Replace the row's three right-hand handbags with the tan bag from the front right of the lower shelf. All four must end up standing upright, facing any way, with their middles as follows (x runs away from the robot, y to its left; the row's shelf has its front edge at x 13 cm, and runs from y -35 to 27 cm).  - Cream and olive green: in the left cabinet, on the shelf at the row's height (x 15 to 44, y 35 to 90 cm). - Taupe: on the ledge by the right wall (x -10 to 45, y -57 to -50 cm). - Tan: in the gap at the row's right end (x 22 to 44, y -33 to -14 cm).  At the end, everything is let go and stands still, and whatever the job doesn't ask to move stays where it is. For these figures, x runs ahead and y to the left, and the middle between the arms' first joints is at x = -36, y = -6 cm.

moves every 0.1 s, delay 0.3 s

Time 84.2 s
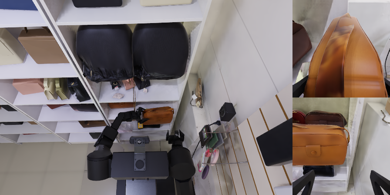C559 R547810363498534594600500503084e565797243 L500825401594527521521502402080e412794333

L496477465502503497490
L495462465502503497490
L496446475504503497490
L498440488503502497490
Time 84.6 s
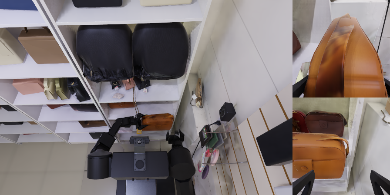C559 R547810363498534594600500503084e565797243 L498824387595527517517502402080e406797322

L499436496504501497490
L498438498504501498490
L497439497504501498490
L497439497504501498490
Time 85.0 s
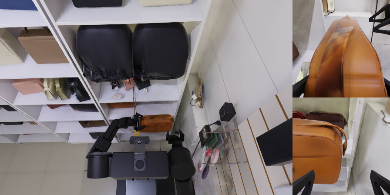C559 R547810363498534594600500503084e565797243 L495805379596525515516500401080e400797317

L497439496504502498490
L497439496504501499490
L497441496503501499490
L497441494503502498490
